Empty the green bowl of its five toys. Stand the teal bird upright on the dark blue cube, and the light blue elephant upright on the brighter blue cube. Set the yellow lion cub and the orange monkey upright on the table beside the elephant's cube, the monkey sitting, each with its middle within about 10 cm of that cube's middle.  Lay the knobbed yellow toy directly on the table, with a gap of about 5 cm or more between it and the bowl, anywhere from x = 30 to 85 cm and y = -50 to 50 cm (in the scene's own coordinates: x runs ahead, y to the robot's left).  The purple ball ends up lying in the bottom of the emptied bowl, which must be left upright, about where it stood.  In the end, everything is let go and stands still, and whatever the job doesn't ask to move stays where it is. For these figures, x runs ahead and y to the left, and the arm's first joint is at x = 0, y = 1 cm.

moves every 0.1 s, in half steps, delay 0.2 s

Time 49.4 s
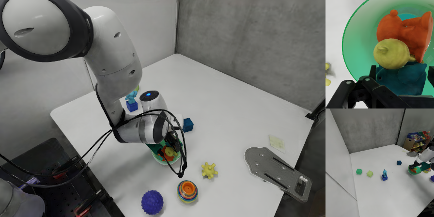C543 R520674369529596506440513579078e452522330

hold
hold
hold
hold
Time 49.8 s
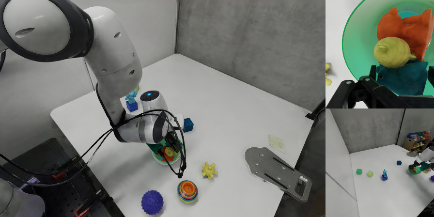C543 R521674369529596506441513580078e452522330

hold
hold
hold
R496498499500502500460
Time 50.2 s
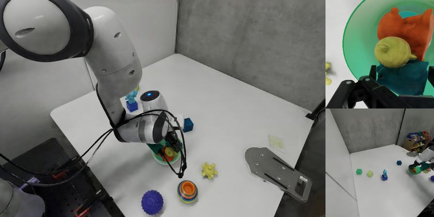C543 R521674369529596506440513579078e452522330

R496498499500502500460
R496498499500500500460
R496500499500500500460
R497500497500500500460
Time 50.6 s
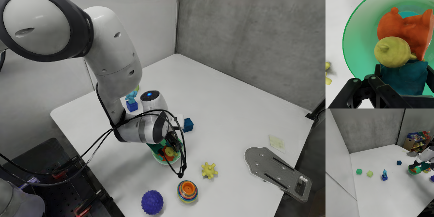C543 R521674369529596506441513579065e452522330

R497500497500500500460
R497500497
hold
hold
hold
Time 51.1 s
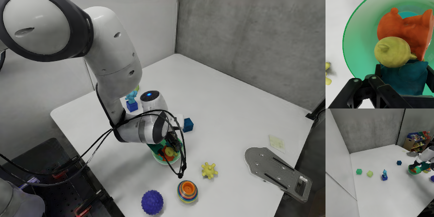C543 R521674369529596506441513579065e452522330

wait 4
R500482500
R500464500
R500442500
R500424500
R470412496492500504490
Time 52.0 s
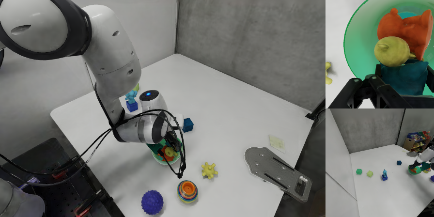C543 R520672369529595507441513579064e451521329

R441404493487498508490
R413422490477494513490
R399442488468492519490
R410462487468492519490
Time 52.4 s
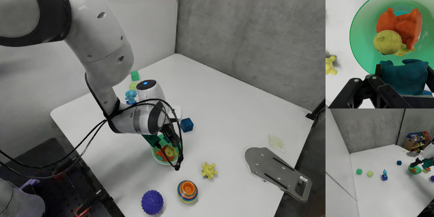C543 R518664369529596505441513580064e448514325

R416478487465492522490
R422490487460492525490
R428498489456490530490
R435500498456490532490
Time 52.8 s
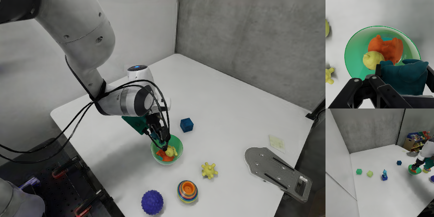C543 R501658368518598488436521574064e440506322

R448504506457490534490
R454512512458490537490
R459522516460490539490
R462528519459492541490
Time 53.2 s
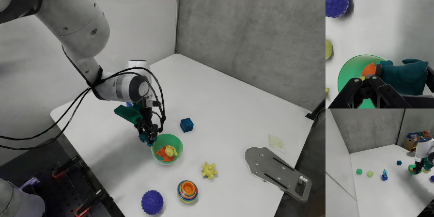C543 R489657364506595469430527567064e439505323

R466534520461492542490
R467534523460494544490
R469536524462496544490
R469538524462498544490
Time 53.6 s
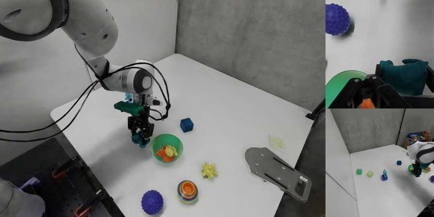C543 R481659363492586449422527557064e442512330

R470540526464498547490
R472542527464500547490
R472544527465502548490
R472548527465502548490
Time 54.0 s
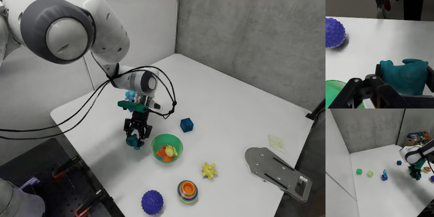C543 R473662362476568430415520549064e447528339

R475558525469504544490
R479564525474506540490
R490556524482506530490
R499552523490506518490
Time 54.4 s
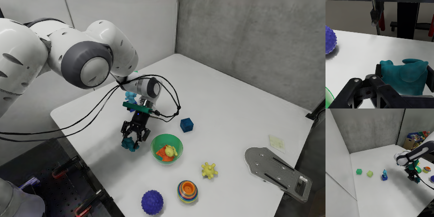C543 R468667362464547420411509545064e450547347

R506544521496506511490
R508536520500506506490
R507530517501506504490
R506522515501506504490
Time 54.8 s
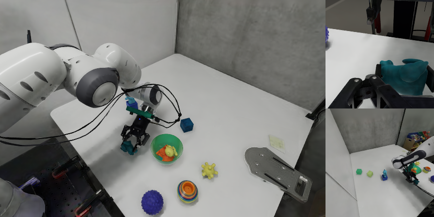C543 R466674363460539417411504545064e451563350

R504522512499506504490
R503522511
R501524511
R501526509
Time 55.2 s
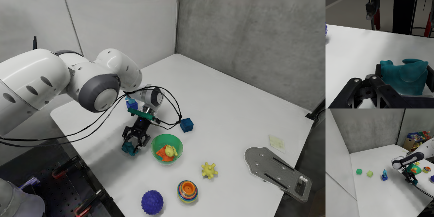C543 R467677364459539417411504546064e451567350

R502520507
R502514507
R504508508
R504506508
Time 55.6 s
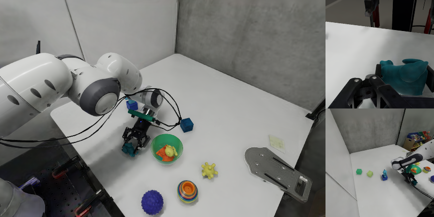C543 R466679364459539417411504546064e450570350

R504506506
R504506506
R504506506
R505506504
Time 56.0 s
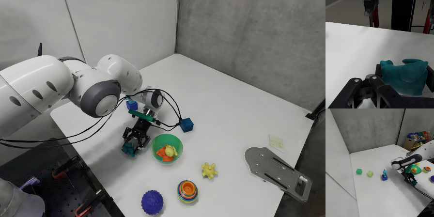C543 R466680364458538417412503547064e450572350

R505506504
R505506504
R505506504
R503506503
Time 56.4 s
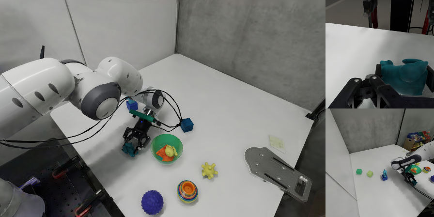C543 R466680364457536418412502547064e450574350

R503506503
R502506501
R502506501
R500506500
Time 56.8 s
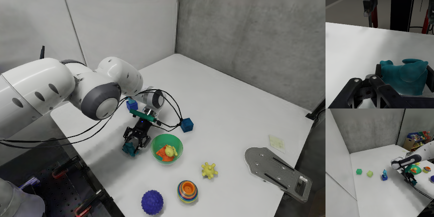C543 R467680365457537418412502548064e450574350

R500504500
R500504500
R500504500
R500504500
R500504500
R500504500
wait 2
R500504500503498499524
R500504500503498499524
R500504500503498499524
R496494494498500499517
R493486489495500503508
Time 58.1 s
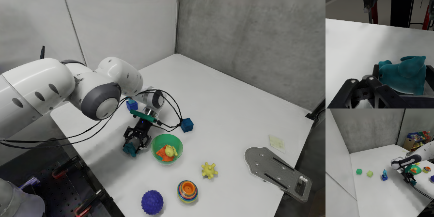C543 R467682366457540419412502548075e450574350

R495484490
R496484492
R497482495
R497482495
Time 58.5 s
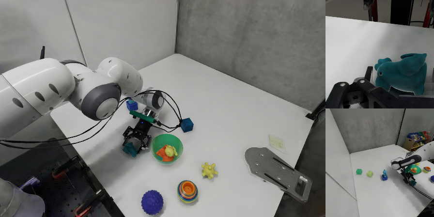C543 R467682365457540419412502547088e450574350

R499484497
R501488498
R500494500
hold
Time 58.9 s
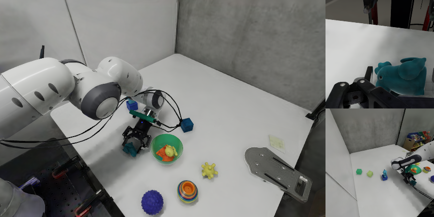C543 R467681365457538418412502547088e450574350

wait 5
R506492519
R515484537
R509468549508498502500
R502460558517498506500
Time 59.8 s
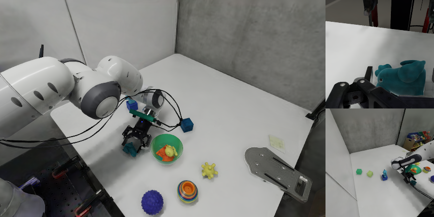C543 R467679365457538418412503547088e450573350

R492458544529494514500
R491450529539492521500
R498452512549490524500
R503452499553490526500
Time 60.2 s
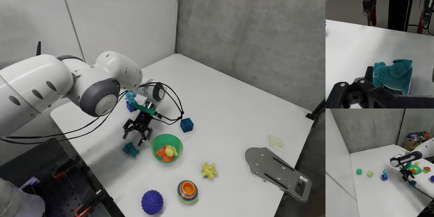C543 R468674372457542420411498546088e450569350

R510456489555488524500
R514462483555486524500
R516468484556482523500
R515472486556480521500
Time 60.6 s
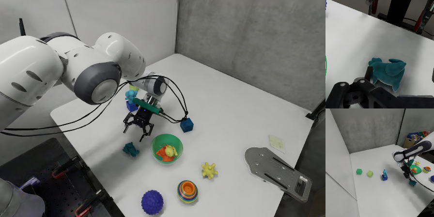C543 R469668374456554428411481541088e454554346

R513474487558478517500
R510476489556476514500
R506474489557474512500
R503474490558472511500
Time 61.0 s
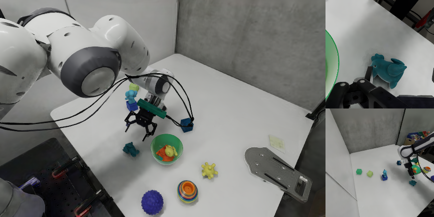C543 R473664372454568442411461525088e458538335

R501476490556472508500
R501476490557472506500
R503478490555470505500
R502478492556470504500
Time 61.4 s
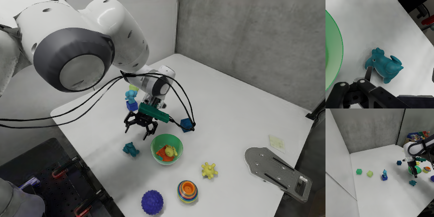C543 R473661371456578456412453504088e459527325

R504480495556468502500
R503480497557468500500
R503482499556468497500
R504482499556468497500
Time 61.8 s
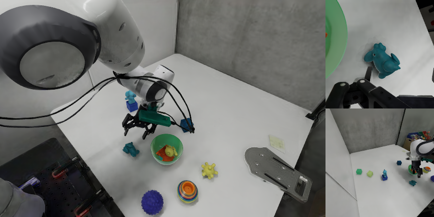C543 R474659369459586470414452481088e458518315

R504486501554468495500
R506490502555468493500
R507498504554468490500
R508504507552468488500
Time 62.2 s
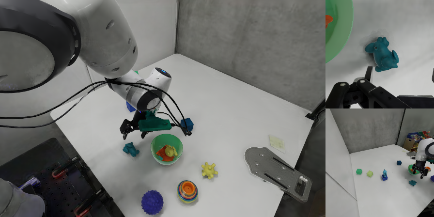C543 R473659367462592486419460458088e456512306

R508508509539478490500
R508510513526486492500
R509508518517490493500
R513508525513492494500
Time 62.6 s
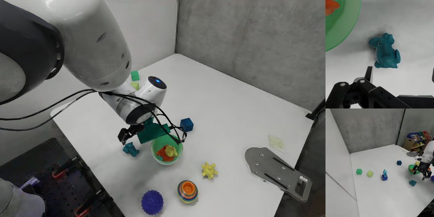C543 R472661365466594501424473442088e456510299

R515510526510494495500
R517514525510494495500
R519516525510494495500
R522514524510494495500
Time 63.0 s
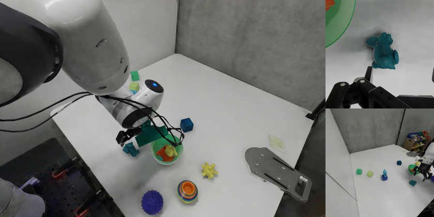C543 R470663365466594503424474440088e457510298

R524510523508494494500e506510515
R524508523508494494500e504508514
R526504523508494494500
R525502525508494494500
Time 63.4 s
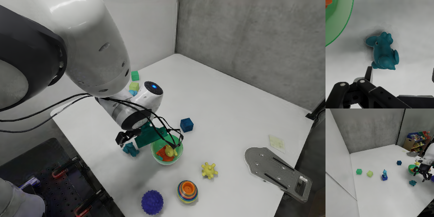C543 R469664365466594503424475440088e457511298

R522500522508496496500
R515500518
R509502511
R504502506
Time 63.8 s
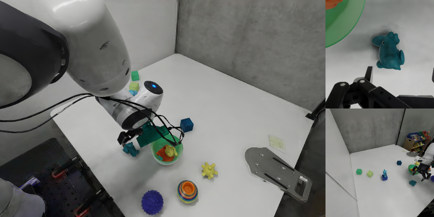C543 R471664367468595505425478437088e457511300

hold
hold
hold
hold
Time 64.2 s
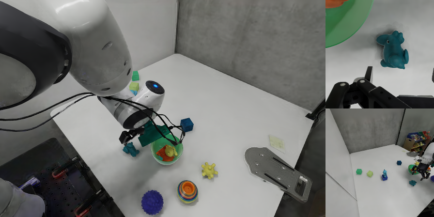C543 R473664368468595506425479437088e458511300

hold
hold
R492526499501496503487
R484552499503494505487
R485554499504494506490
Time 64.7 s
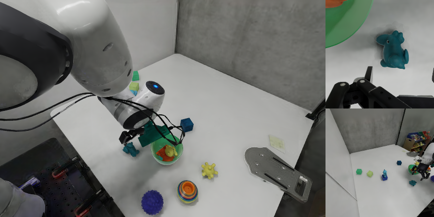C543 R472665368468595506425479437086e458512300

R482562503503494503500
R485560506
R487558506
R489544507
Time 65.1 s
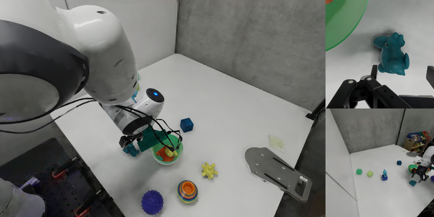C543 R470670368465594507427478436075e461516301

R492538506
R494532504
R497528503
R497520501
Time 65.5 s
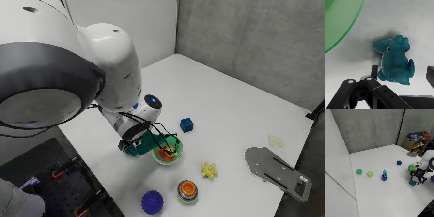C543 R467678369465593507428478434075e465521304

R497520501
R497518501
R497520501
R496522501
